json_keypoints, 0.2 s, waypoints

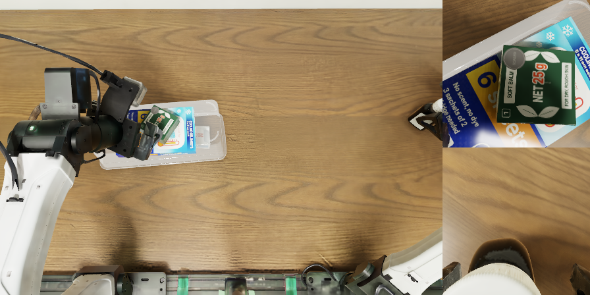R 403 -488 59, 48 34 -81, 59 -81 1, 70. L 312 199 183, 44 -33 -84, -42 -90 13, 88. Camera 61 34 787, 33 0 -95, 0 -100 0
{"right": {"points": [345.4, -528.2, 156.6, 376.7, -451.3, 59.0, 429.4, -524.1, 59.9]}, "left": {"points": [259.5, 238.5, 282.9, 289.6, 151.0, 189.5, 335.0, 247.6, 175.6]}}

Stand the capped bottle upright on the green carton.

{"right": {"points": [342.3, -521.7, 161.5, 375.0, -448.2, 63.5, 423.0, -515.3, 63.8]}, "left": {"points": [255.0, 307.8, 303.0, 292.8, 214.1, 218.5, 343.3, 309.2, 205.3]}}
